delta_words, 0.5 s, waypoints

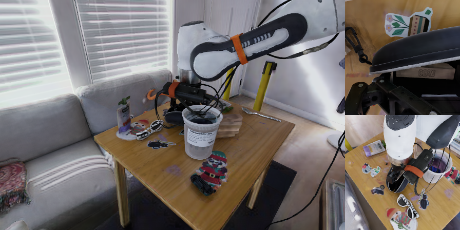R 69 395 633, 3 100 5, -89 0 46, 88. Camera 418, 0 51 86, 100 -1 0

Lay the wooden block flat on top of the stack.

R left 1 up 1 near 1 tipaway 0 close 4
